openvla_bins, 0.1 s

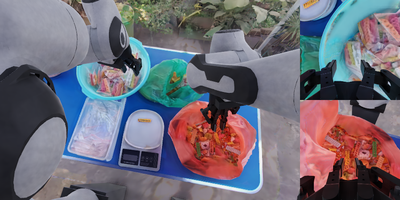R 245 92 690, 11 85 52, -98 16 -7, 23. L -80 -118 776, 19 45 87, -90 -29 34, 48. Camera 793, 0 -38 -92

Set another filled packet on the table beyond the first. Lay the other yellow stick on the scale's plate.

130 128 128 128 128 128 70 130 128 130 128 128 128 145
